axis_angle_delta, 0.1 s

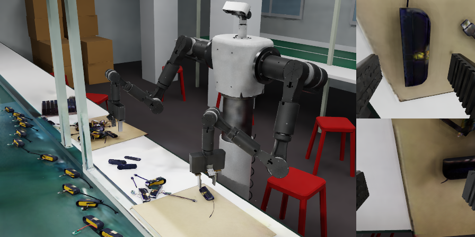R 488 -442 88, 1 -1 -100, -2 -100 0, 80. L 436 298 62, 1 0 -100, 96 -27 1, 57. Camera 1337 1414 872, -53 -78 -34, -83 56 0

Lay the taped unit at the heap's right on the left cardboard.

right position: 0.0 -0.2 0.0
left position: 0.0 0.0 1.1; rotation: 0.20 0.98 -0.01 0.1; gripper: 6.5
